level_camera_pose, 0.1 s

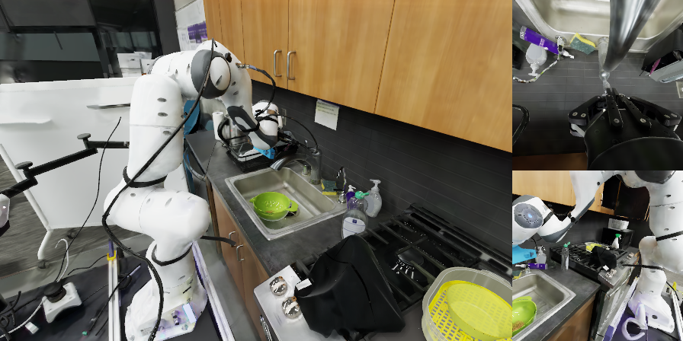R 163 444 1080, 74 52 43, -49 -1 87, 9. Camera 834, -2 48 88, 100 5 0
R541611520574552543451499587009

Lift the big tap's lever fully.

R544618523577550539455500589009
